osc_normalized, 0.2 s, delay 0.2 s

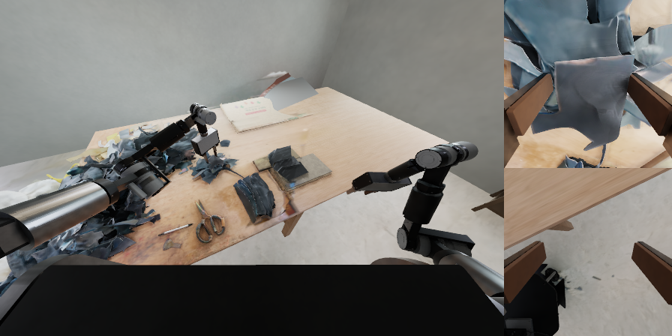R 479 -478 102, 24 1 -97, -2 -100 -2, 74. L 736 244 71, 0 0 -100, 82 -57 0, 63. Base. Camera 135 1 656, 67 0 -75, 0 -100 0

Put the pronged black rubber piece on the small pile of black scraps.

[0.000, 0.000, 0.000, 0.000, 0.000, 0.000, -1.00, 0.002, -0.001, 0.002, 0.000, 0.000, 0.000, 0.38, 0.000, 0.000, 0.000]
